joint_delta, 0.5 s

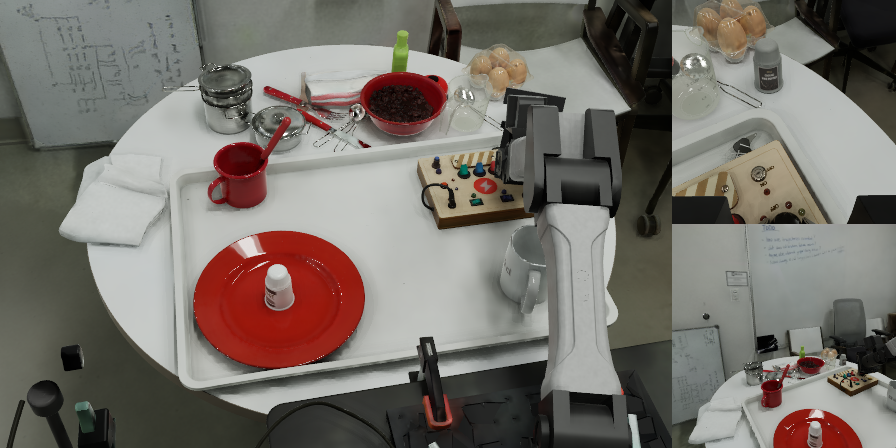R joints -16 162 111 16 11 6, 611 -210 47, 72 -41 -56, -49 -87 2, 23. Camera -277 288 947, 67 -13 -73, -20 -98 0

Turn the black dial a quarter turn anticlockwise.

R438503516475213316490
